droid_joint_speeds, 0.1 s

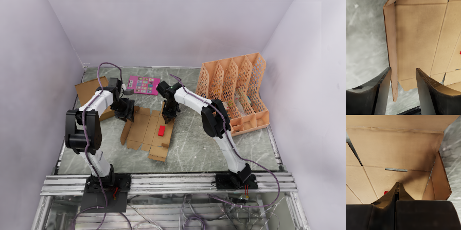R joints 40 139 118 -62 -4 53, 336 31 15, 3 12 -99, -21 -97 -13, 0. L joints -4 100 70 -47 17 5, 320 232 66, 18 -31 -93, -21 -94 28, 41. Camera -183 45 949, 51 -5 -86, -2 -100 4

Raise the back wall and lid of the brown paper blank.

[0.00, 0.00, 0.00, 0.00, 0.00, 0.00, 1.00, -0.06, 0.00, -0.17, 0.22, -0.05, -0.06, 0.56]
